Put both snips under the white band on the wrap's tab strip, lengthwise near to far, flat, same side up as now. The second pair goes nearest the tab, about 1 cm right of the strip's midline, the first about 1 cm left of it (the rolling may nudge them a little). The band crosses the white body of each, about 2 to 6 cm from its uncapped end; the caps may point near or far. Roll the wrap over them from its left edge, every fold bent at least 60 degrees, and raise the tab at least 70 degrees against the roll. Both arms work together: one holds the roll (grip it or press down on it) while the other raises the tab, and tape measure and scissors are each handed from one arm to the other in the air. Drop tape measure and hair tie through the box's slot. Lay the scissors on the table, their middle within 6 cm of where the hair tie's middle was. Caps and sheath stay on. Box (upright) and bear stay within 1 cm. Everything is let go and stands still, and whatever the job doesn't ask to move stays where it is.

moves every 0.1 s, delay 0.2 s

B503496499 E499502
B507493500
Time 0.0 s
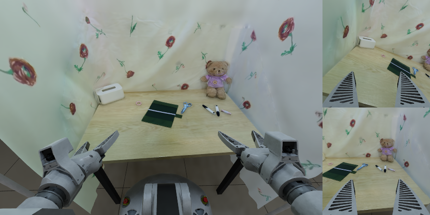C540 R571602336501535594600498499119e550561174 L439606332499539592593466515119e459560170 E500539

B510489500
B513486500
B514484500
B515484500
B515484500
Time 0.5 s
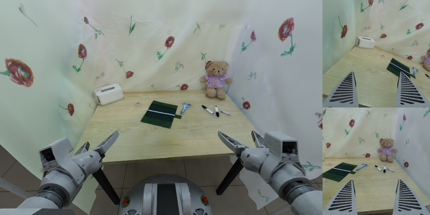C540 R570603339502535594600498499119e547561177 L439607336500539592593466514119e457561174 E500539

B515484500
B515483500
B515483500
B515483500
B515483500
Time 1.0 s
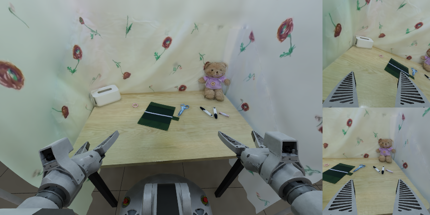C539 R572598337502535594600498498119e549556175 L441601334500539592593466514119e458556173 E500539

B515483500
B515483500
B515484500
B515484500
B515484500
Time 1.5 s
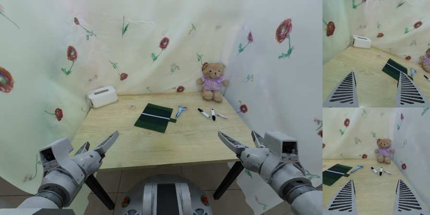C538 R574600336504535593600498497119e549558174 L443603335502539592593466513119e458557173 E500539

B515483500
B515483500
B515483500
B515483500
B515483500
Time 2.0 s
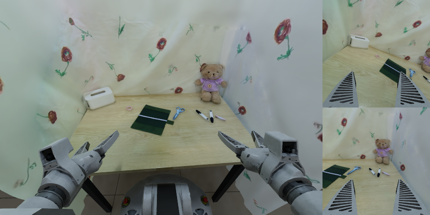C539 R574601335502535594600498499119e552559173 L442604331500539592593466515119e461558170 E500539

B515484500
B515484500
B515484500
B515483500
B515483500
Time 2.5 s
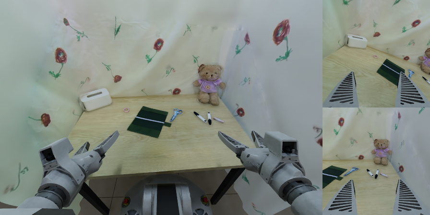C539 R571600336503535593600498498119e547558174 L439603333500539592593466514119e457557172 E500539

B515483500
B515483500
B515483500
B515484500
B515484500
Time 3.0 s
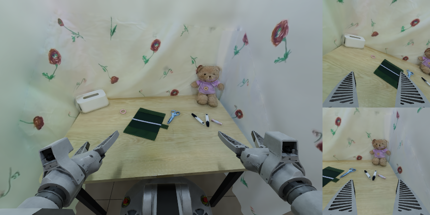C539 R574603335502535594600498499119e551561173 L442606332500539592593466514119e460560170 E500539

B515484500
B515483500
B515483500
B515483500
B511487500
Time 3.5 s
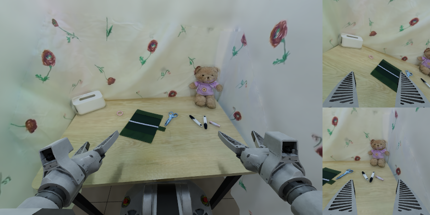C539 R575600336501535594600498500119e554559174 L444604331499539592593466515119e464558170 E500539

B508490500
B505494500
hold
hold
hold
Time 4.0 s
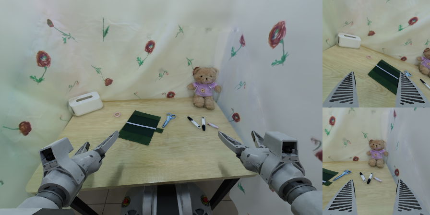C539 R570600333502535594600498499119e549559171 L439604329499539592593466515119e458559168 E500539

hold
R502509512498499500460 L498505513498500501460
R504518523496498500460 L496511525495500503460
R503517526496498501465 L497507528496500503471e474549532
R502516527496498501489 L497505531497501503494e471546537
R503519529496498500495 L498509533496502504500
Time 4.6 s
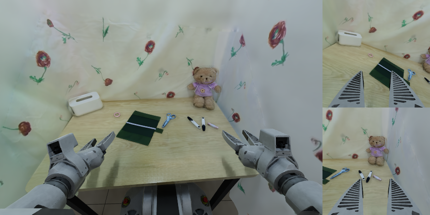C539 R572605338501539592600497501071e551569177 L437607334498544590593469517074e455569175 E500539

R503519530496497500500 L498508533496501503500
R503518529496497500500 L497508534496500503500
R503517529496498500500 L496510536496500503500e484534558
R503518529495498501500 L496510537495500503500e482529560
R502511519497498501500 L497505525497501503500
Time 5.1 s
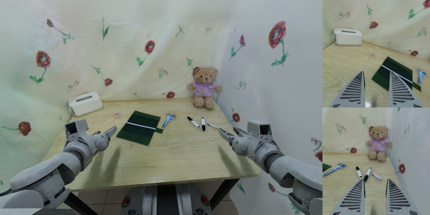C539 R573615351497547588600497504062e558588197 L435613348496552585595476520069e446590197 E500539

R503511520497498500500 L499501519499501502500
R504519525496498500500 L498506517498500501500
R504520529495498500500 L498507518497500501500
R502520529495497501500 L498506518497500502500
R501520531495497501500 L498506519497500502500e488505529
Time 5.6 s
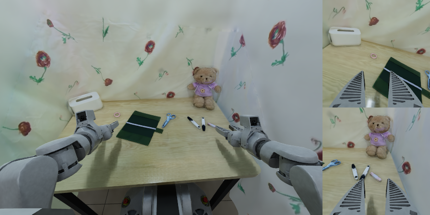C539 R576624363495554584600498507062e564597215 L433617360494557582596481521069e441598217 E500539

R503520529495498500500 L498506519497500502500e481502526
R500510518 L494509525496500503500
R499502506e508500506 L494512532495500504500
R498501500e507499499 L493510531495500504500
L496510531495501503500e478494541
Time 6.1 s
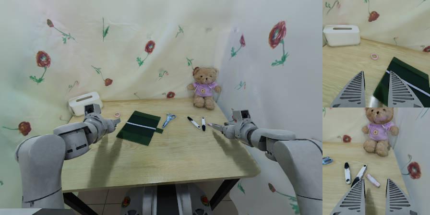C539 R577632374492560580599499511062e569600231 L431622370491562578596486522069e434600232 E500539

R500502499 L494512533495501504500
L494510534495500504500
L496505525497500502500
L498504521497500501500
L499507519497500502500
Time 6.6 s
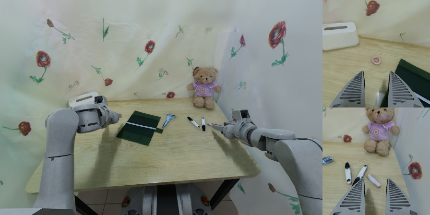C539 R576632374492560580599499511062e571600231 L428628385487569572597494523069e425597252 E500539

L499506518497501502500
L497504514
L498503511498500501500
L499503509
L500503508
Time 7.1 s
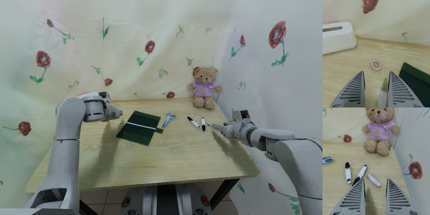C539 R576632374492560580599499511062e571600231 L426631392486572568597498523069e423594262 E500539

Re506499498 L500503507499500501500
Re507499498 L500502506
R503500500 L500502506
L500503505499500501500e494495506
L500502504e493495506
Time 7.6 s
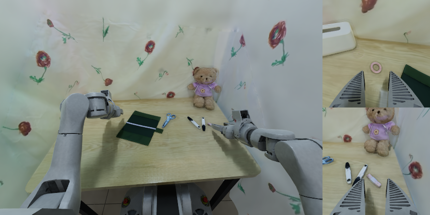C539 R576632374492560580599499511062e572600230 L426632396485573567597499523069e423592266 E500539

L499501503
hold
L502501501
L503501500
L503501500
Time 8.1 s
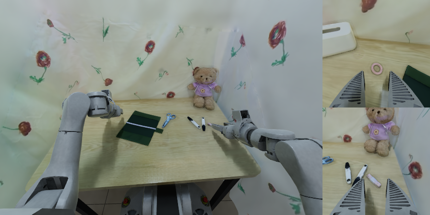C539 R576632374492560580599499511062e572600230 L425633397484573566597501523069e421591267 E500539

L502500500
hold
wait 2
R497505509500497500496 L498507508495500499500
R494510516500496500500 L496511515492500498500
R492509518501495500500 L494507518493500498500
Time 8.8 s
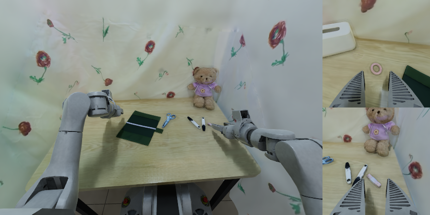C539 R577633374492560579599499511061e573600231 L426634397485574565597500523069e421590268 E500539

R494503512501497500500 L494501512496500499500
R496503509500498500500 L495502509497500500500
R495505509 L496505508497500500500
R496505509500498500500 L496505508
R496504508 L495503507498499501500
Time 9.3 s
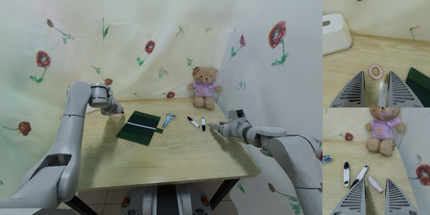C539 R575637380488560579599499516058e576600235 L425638403488581558597499522069e419584279 E500539

R497502506 L494502505
R498502504e505499501 L497501504
R499503504e505499500 L497503503
R498504503 L496504503e490494500
R497505503 L495504503e489494500
